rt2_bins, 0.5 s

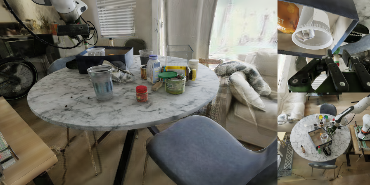R 567 133 198, 49 47 -73, -68 73 1, 30. Camera 95 -647 268, 70 56 -45, 61 -79 -5

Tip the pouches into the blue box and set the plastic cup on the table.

0 128 128 127 128 127 128 169
